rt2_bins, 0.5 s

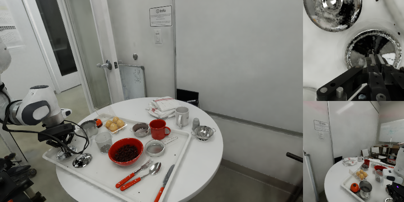R 410 235 41, -1 0 -100, -86 51 1, 3. Camera 149 -517 598, 72 52 -46, 54 -84 -9

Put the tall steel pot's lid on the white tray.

0 128 128 128 128 128 128 254
